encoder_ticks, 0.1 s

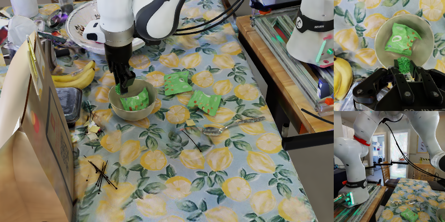R joints 6 34 -6 -116 6 150 -21, 598 -6 107, 0 0 -100, -27 96 0, 27. Camera 762 1011 998, -20 -69 -70, -96 28 0
2111,2430,1981,728,2113,3753,1808,27

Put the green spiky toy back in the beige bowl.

2110,2427,1984,724,2113,3753,1809,0
